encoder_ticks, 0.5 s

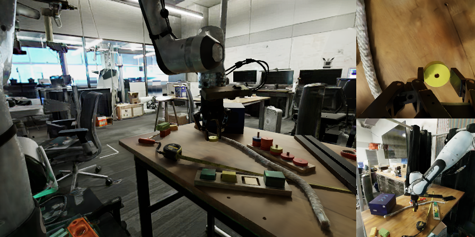R joints -5 15 15 -128 -8 144 -45, 552 95 59, 5 -3 -100, -87 49 -6, 36. Camera 62 -300 259, 63 75 -21, 76 -65 -2
1994,2218,2217,595,1955,3692,1539,36

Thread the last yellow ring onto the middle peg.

1940,2254,2202,675,1972,3650,1409,0
